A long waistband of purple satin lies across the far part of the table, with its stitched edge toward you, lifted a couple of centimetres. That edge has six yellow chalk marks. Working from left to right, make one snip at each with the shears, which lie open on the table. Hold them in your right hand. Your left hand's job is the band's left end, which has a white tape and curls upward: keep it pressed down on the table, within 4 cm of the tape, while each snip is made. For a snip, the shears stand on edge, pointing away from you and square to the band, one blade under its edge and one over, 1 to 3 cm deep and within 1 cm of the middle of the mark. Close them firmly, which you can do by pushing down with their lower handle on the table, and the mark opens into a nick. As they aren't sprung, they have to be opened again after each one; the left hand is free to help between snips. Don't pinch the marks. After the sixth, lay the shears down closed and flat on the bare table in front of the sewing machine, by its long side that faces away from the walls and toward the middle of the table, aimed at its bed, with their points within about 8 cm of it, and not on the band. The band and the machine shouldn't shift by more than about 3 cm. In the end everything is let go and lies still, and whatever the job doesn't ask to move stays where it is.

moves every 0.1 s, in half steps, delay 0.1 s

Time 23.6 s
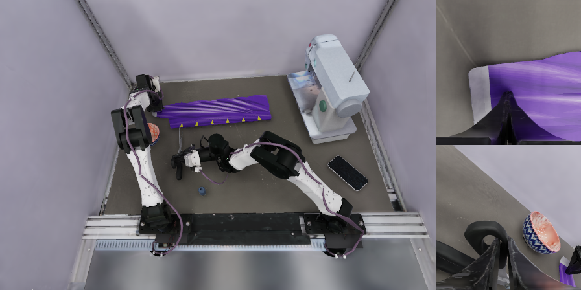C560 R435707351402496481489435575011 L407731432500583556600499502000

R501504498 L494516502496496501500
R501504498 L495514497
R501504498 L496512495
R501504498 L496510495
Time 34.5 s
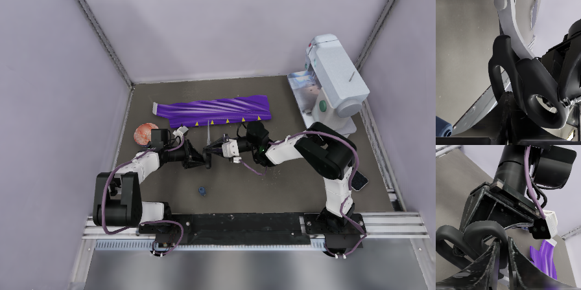C560 R469690349402497480486435575011 L474704345587543523541410512000

R497494497 L507540525509496504500
R497494497 L508548527509496504500
R498494499 L505548530510496505500
R501494502 L505542530510496505500
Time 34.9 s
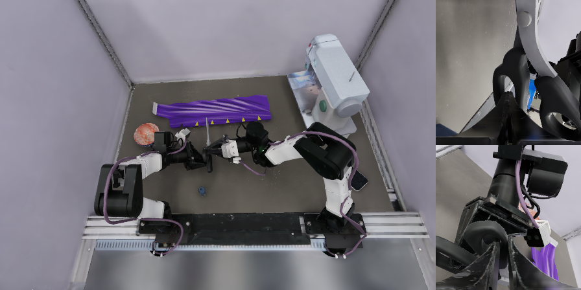C560 R469690348402497479486435575011 L475710346588542523540409513000

R501494504 L502524529512496505500
R501492502 L500514523510494507500
R499488498 L464496511510494507500
R499488498 L426484503509494508500
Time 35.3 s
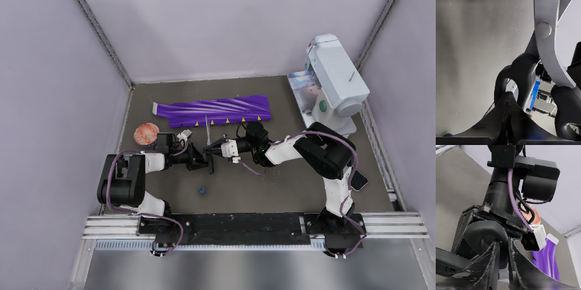C560 R469691349402498480486436576011 L476713347588541523540409510000

R499488498 L404492522516486525500
R502492499 L404496541524482539500
R504498499 L396502566533480563500
L371510592537474583500
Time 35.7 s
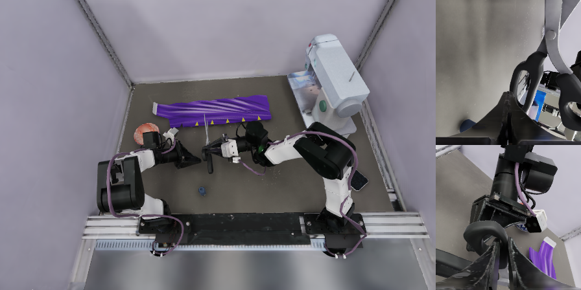C560 R468689349402497479487434574011 L463712352582547534547412509000

R499502502501502502491 L341512618534472601500
R493504506501504502491 L325514628529476612500
R486512508499506504491 L328516623516486618500
R476524511497506503491 L327520615504492622500
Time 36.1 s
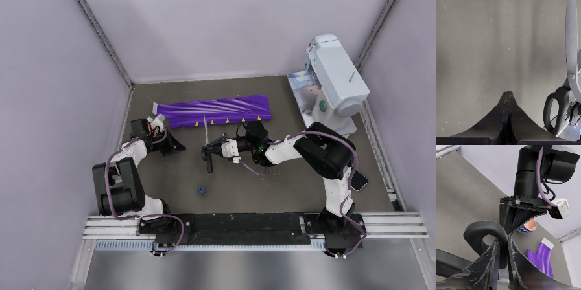C560 R468688349402495479487433573011 L444713369554567552577437502000

R469538513494506502491 L332510610497496624500
R467546516493508498491 L337494606493502625500
R470546517493508498491 L369480615494504606500
R470542517493508498491 L391474626498502586500
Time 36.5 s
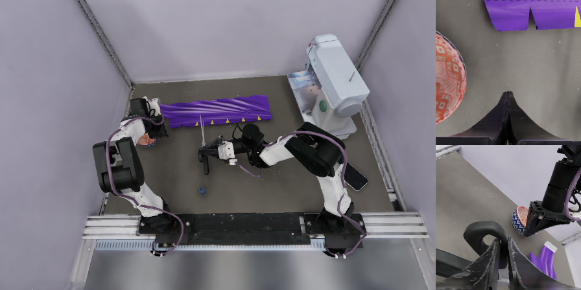C560 R464692349403494478488434574011 L423716388514584552599483500000

R470542517493508498491 L415476637505498559500
R469546515493508498491 L430478644509494539500
R469548515493508498491 L443478654518492518500
R469550515491508498491 L454478662525490501500
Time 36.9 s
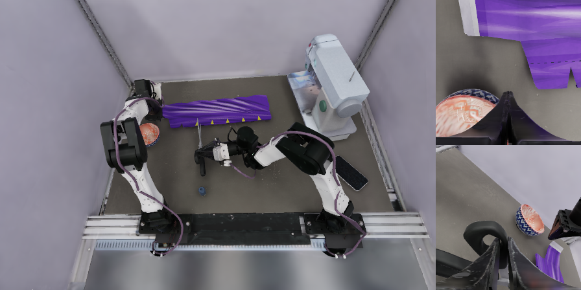C560 R460697350402494479488435575011 L413716410495584554600507498000

R469548515491508496491 L448486657527488494500
R471546515491508496491 L441494653528488490500
R476542511493506496491 L447514609520488490500
R480538510495506497491 L462532570510490493500
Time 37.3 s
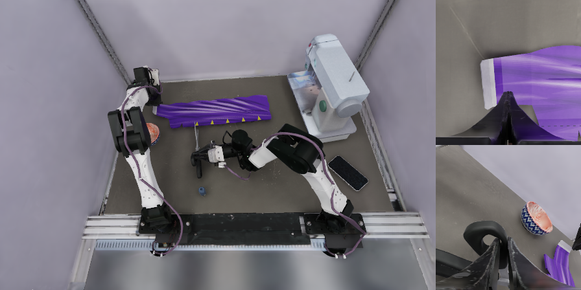C560 R455703351402494479487437577011 L407718433496579561600504500000

R488532508495504497491 L484542523498492494500
R493526506497504497491 L496536509497494497500
R495518506497504497491 L497528497496494499500
R498514507 L500526485494494500500
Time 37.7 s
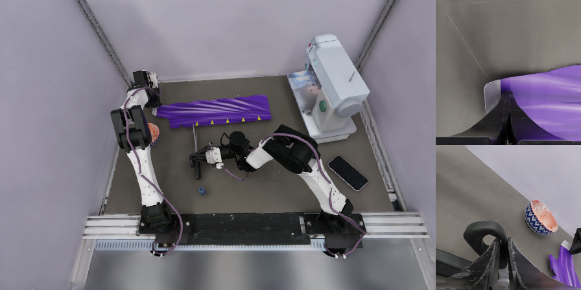C560 R454706351402495479487438577011 L405728436499581559600500502000

R498516507497504497491 L500526479494494500500
R498516507497504497491 L500530477492494500500
R497516505497504497491 L495514489496494501500
R497516505497504497491 L495512489496494501500
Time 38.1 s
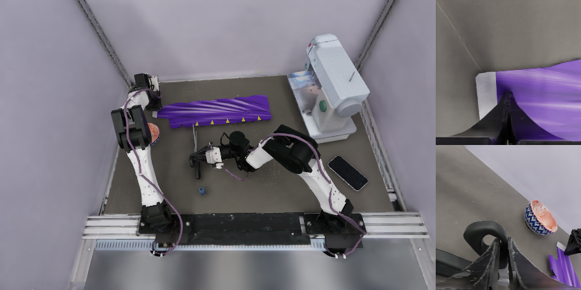C560 R453706351402495479487438577011 L405731433499583556600499502000

R499514504 L495510491496494501500
R501514502 L495512491496494501500
R501512502 L497512490496494501500
R500510500 L495512491496494501500
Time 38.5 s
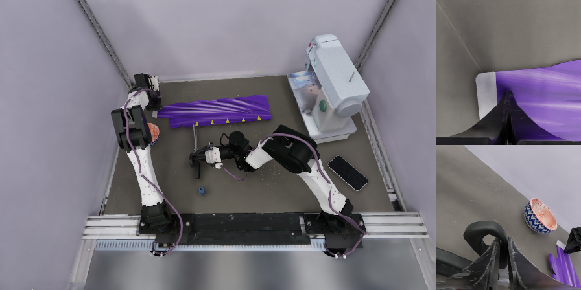C560 R453706351402495480488438577011 L405731433499583556600499502000

R502508499 L495510491496494501500
R501506498 L495510491496494501500
R501506498 L495510491496494501500
R501506498 L495510491496494501500
R501506498 L495510491496494501500
R501506498 L495510491496494501500
R501506498 L497510490496494501500
R501506498 L495512491496494501500
R501506498 L495510491496494501500
R501506498 L495510491496494501500
R501506498 L495510491496494501500
R501504498 L495510491496496501500
R501504498 L495510491496496501500
R501504498 L497510490
L497510490
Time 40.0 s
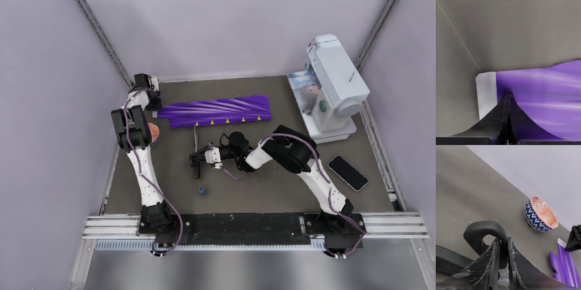C560 R453707352402495481488438578011 L405731433499583556600499503000

L497510490
L495510491
R500512508494496495491 L497510490
R501520518491492490491 L497510490
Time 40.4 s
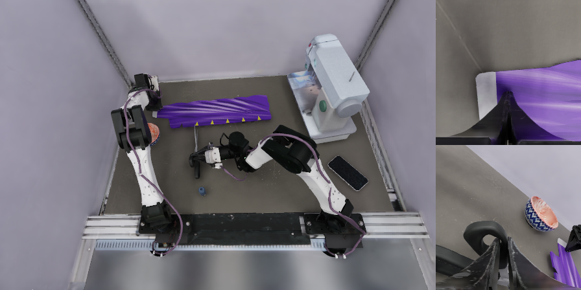C560 R453707352402495481488438578011 L405731433499583556600499503000

R499518534496494493491 L497510490
R499512546499494496491 L497510490
R503502547502502499491 L497510490
R505494546503508503491 L497510490496496501500
